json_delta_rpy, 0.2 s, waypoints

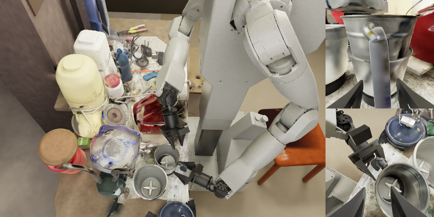R 220 294 184, -24 63 -74, 88 46 10, 36. L 213 346 56, 91 -42 3, -42 -91 0, 49. Camera 270 739 1152, 1 -54 -84, -100 -2 0

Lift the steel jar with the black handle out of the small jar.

{"right": {"position": {"x": -6.0, "y": 8.9, "z": -25.1}, "rotation": {"roll": 0.1, "pitch": 0.1, "yaw": 0.1}}, "left": {"position": {"x": 0.1, "y": 0.2, "z": 0.8}, "rotation": {"roll": 0.4, "pitch": 0.1, "yaw": -0.1}}}
